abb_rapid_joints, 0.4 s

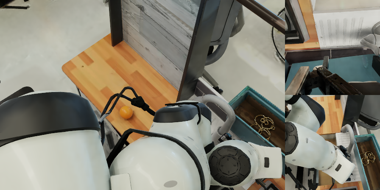R joints -36 62 19 -101 10 188 -41, 692 -215 213, 51 2 -86, -1 100 1, 77. Camera 306 -251 1033, 30 38 -87, 79 -61 0
MoveAbsJ [-35.9,61.5,19.4,-100.9,9.8,187.8,-40.8], vmax, fine, tool0;
g_MoveTo 77.1;

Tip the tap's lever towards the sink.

MoveAbsJ [-38.6,60.8,20.9,-104.9,8.2,189.7,-42.0], vmax, fine, tool0;
g_MoveTo 76.5;
